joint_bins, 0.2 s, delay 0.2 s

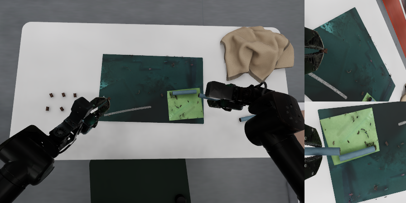R joints -12 -44 27 -93 23 31 60, 435 -322 75, 21 20 -96, 95 -29 14, 17. L joints -20 40 -52 -95 34 28 0, 458 93 65, 54 -47 -70, -70 -72 -5, 5. Camera 308 -34 850, 17 -7 -98, -10 -99 5

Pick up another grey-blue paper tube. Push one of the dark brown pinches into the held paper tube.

154 140 128 127 140 90 67 29 92 105 104 134 105 154 78 3
